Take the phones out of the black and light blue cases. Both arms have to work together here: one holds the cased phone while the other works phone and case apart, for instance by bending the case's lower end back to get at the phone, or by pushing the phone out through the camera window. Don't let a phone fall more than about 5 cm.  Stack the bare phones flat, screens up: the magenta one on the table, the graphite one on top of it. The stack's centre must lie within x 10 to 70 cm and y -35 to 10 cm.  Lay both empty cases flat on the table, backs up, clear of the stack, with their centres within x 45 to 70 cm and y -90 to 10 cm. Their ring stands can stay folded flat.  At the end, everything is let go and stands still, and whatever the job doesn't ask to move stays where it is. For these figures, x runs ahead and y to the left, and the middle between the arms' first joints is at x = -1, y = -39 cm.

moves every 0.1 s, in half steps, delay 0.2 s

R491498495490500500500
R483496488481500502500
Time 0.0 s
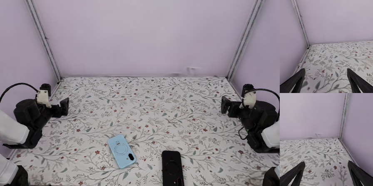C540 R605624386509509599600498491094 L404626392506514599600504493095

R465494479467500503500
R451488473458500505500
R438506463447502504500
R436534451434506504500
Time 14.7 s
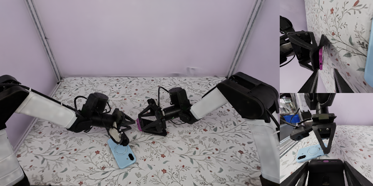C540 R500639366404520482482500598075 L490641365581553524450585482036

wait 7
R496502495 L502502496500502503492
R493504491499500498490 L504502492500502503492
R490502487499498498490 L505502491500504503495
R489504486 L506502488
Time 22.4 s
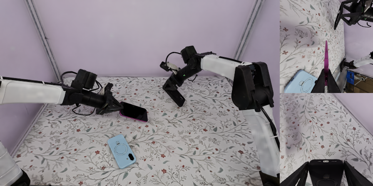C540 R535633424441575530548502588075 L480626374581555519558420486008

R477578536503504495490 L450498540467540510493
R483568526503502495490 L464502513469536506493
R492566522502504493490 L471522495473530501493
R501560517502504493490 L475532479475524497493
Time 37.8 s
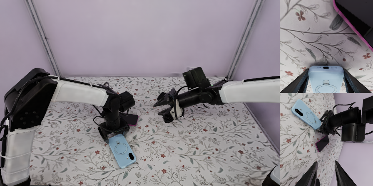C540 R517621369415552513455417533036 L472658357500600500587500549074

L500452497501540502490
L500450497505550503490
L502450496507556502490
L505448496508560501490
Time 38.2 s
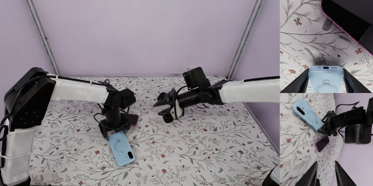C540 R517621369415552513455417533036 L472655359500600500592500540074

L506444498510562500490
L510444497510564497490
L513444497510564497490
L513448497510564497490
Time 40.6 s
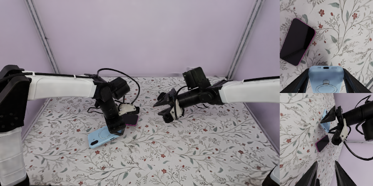C540 R517621369415552513455417533036 L474644361518598505537498407074

L511486489503554465490
L511484489503542452490
L517474489505532442490
L524466491506522434490
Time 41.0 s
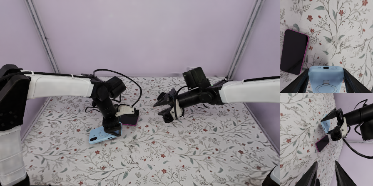C540 R517621369415552513455417533036 L474645361528596498510495401074

L529458495507516428490
R485508494507494499500 L533458500507512425490
R473516488514490499500 L534460501506510424490
R448530480520488497500 L534460501507510425490
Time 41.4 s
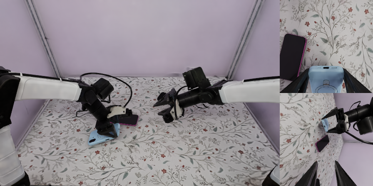C540 R517621369415552513455417533036 L472645360548588496503493400074

R434546478525488496500 L531458501507510425490
R449550487519492495500 L531456501510510439490
R450558491518496494500 L528452503510508439490
R448560495519498495500 L527448505511506436490
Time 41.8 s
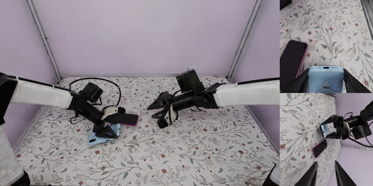C540 R509622364414550510453415523036 L473646359569572495501492400074

R458552498516500495500 L524450501508508443490
R451556496516498495500 L522450498508508443490
R454548503516498495500 L522450498507510444490
R452542510518500496500 L518458494505510445490
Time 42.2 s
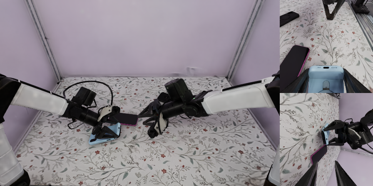C540 R501628361414551509451414516036 L473646360580559497501493400074

R463530511514500499500 L515466490504510456490
R467522513513502500500 L514466489505510461490
R474518515511502501500 L511464489506510462490
R472518517510504500500 L510466487506512465490
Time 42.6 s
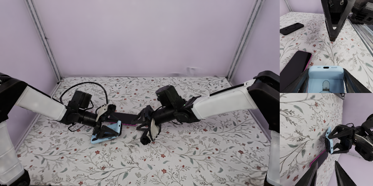C540 R494635359415553509448415511036 L475644362589545499501494400074

R474522513507502499500 L506472485504512469490
R479522512506504498500 L506472485503510472490
R481520512506504501500 L505472483505510473490
R481520512504504499500 L502476483503510475490
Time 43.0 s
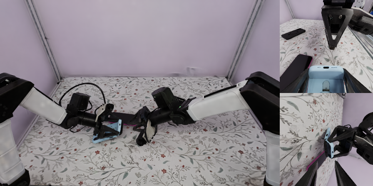C540 R490636360415552510449415509036 L476643362594535499501495400074

R483520511 L502476480504512476490
R484518512 L501476482504512479490
R490514510 L501478482505512481490
R495514509 L501478482505510483490
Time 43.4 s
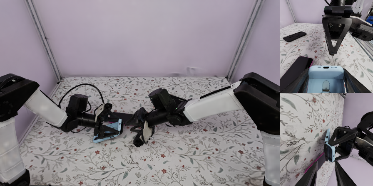C540 R487638360415552510449414508036 L476642363596528499501495400074

R497512510 L500482480503510488490
R497512510 L500484480504510489490
R497512510 L501486482503510490490
R497512510 L500490484501508494490
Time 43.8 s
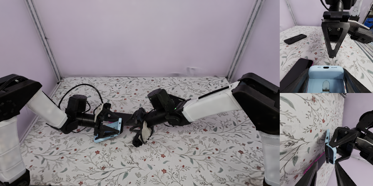C540 R487638360415552510449414507036 L476641362597524499500496400074

R499512508 L500494490
R499508506 L501500494
hold
hold
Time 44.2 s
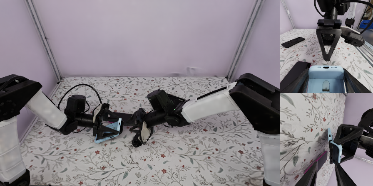C540 R486640361416552512448415507036 L476639360598521495496497400074

hold
hold
hold
R498500494500498500493 L503502495
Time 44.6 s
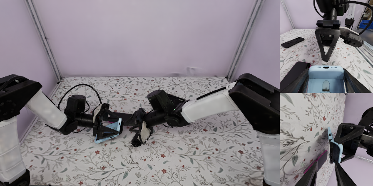C540 R486640362416552513449415508036 L476639360598521495495497400074

R496500488500496500493 L508502491498502501490
R494500487 L510502490
R493500485 L510502487498504501490
R493500485500496500500 L515502483
R493500485 L516502482498506501490
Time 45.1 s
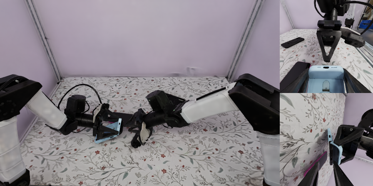C540 R485640360415552512448415507030 L477639360598521495495497400074

R493500485500496500500 L516502482500506500490
R495500484 L516500482500506500490
R495500484500496500500 L516500482
R497506490 L514500486
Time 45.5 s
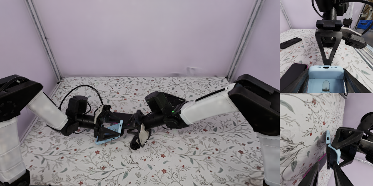C540 R484640358415552510448415506030 L478639358598521492493497400074

R499512496500496500500 L511500491
R499516498500494500500 L508500494
R499514498 L509500495
R500510497 L506500498
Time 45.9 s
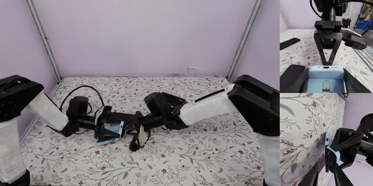C540 R483640357415552509448415506030 L479639357597521491491496400074

L506500498
R498496497502494503500 L506500498
R499496498501494502500 L504500502
R500496497
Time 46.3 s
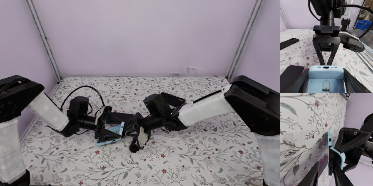C540 R483642357416553509448415506030 L480639356597520490490496401074

R500498497 L501500504
L501500504
R502502496 L501500504
R502502496 L501500504
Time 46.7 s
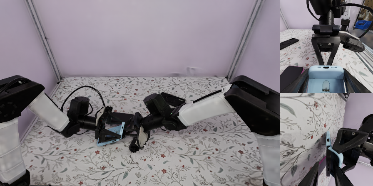C540 R483641357415552508448415505030 L480639355597520490490496401074

hold
hold
hold
hold
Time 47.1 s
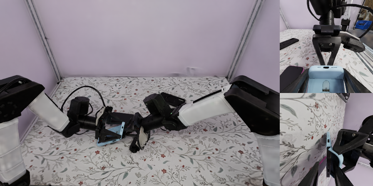C540 R483641356415552507448415504030 L480639355597521490490496401074

hold
R497496500500500500470
R496492501500502500470
R497494502500502500484
R500500503500504497492
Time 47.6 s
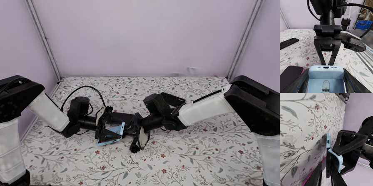C540 R483641356414551506449414504012 L480639356597521490491496400074

R501500504502504499492 L491488502
R501500504502504499493 L484476502
R501500504 L481466502500502510490
R502500506 L480456500502504522490
R504504505 L477450503503504533490
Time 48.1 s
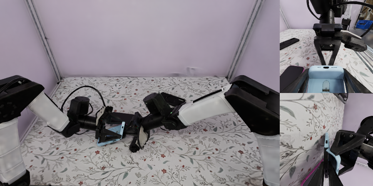C540 R482640356414551506449414504008 L480639356597522491491496400074

R508510504501504494493 L475446504503504543490
R511518501498504491493 L475446507504504548490
R513518500498504491493 L474446505505504552490
R508512497 L475444504504506550490
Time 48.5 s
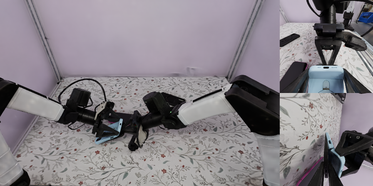C540 R481639357413549507451413503008 L477635357592539492493496400074

R503508490 L476442501506508549490
R503490490 L475438507506504546490
R503472490 L474436515506502543490
R516460498484502492493 L465444530504492530490
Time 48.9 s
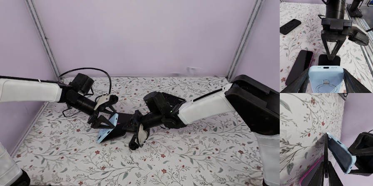C540 R482640359414551509449414504008 L472632361579562494497494400074

R519434511476508496493 L454458539499484518490
R510406523482510506492 L449496520488484514490
R514392534473516511493 L439506530484480512490
R517378550467524516493 L443498547488476507490
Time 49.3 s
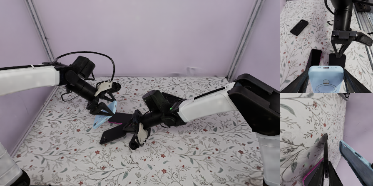C540 R484639358417556507445417509008 L470620369569572501500502400074

R509384547448538521493 L445494563491474505490
R499392534430550524493 L443496570490474503490
R492404516405566529493 L446502570488474501490
R488414507387576531493 L449506571488474501490
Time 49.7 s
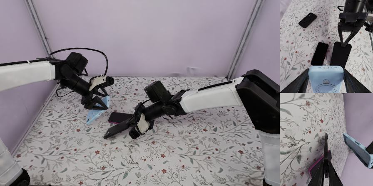C540 R487635363420560507445423533008 L462619378567574509511501401074

R485412510376586534493 L449510568488474501490
R485412510371592533493 L450510570490476500490
R486418511365594532493 L453512573490476500490
R487422513364594531493 L454514577492476499490
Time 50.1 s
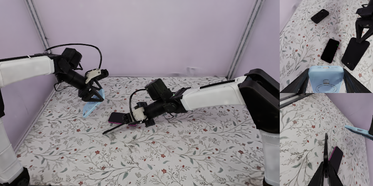C540 R488634362421561506470452582008 L455620390565574516524501403074

R489426511361596530493 L457518577492474499490
R489426511363596529493 L459520578492474499490
R490426513364594531493 L462522581493474498490
R488426514365594530493 L464522584496474498490
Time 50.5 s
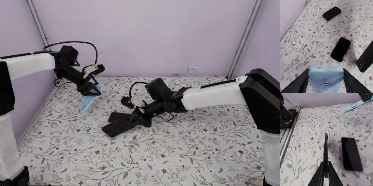C540 R488633362421561506510503599008 L449622401563575522533500406074

R487424516375588529493 L470528585496476498490
R487424516384584530493 L473532585496478498490
R487414546416568526493 L488540578496484498490
R487406574443552522493 L498550572496488498490
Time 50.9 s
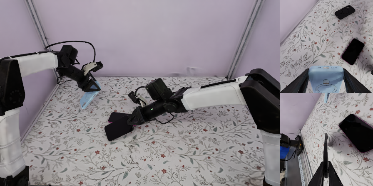C540 R488634360422562505554563556008 L444626415559575528545499410074

R485406575472532519493 L500538546496492498490
R489418593478530515492 L516544533496494498490
R496450592475530504493 L530548525
R498478588466534496493 L539558527
